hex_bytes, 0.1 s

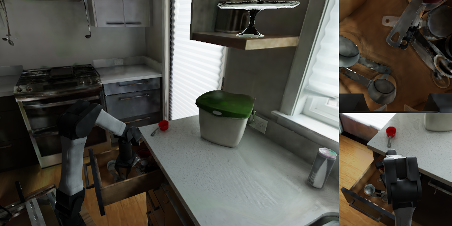R -216 697 728, -6 99 14, 99 8 -13, 29. Camera 603, 0 44 90, 100 -1 0

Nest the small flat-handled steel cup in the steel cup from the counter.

81880583680980580797A
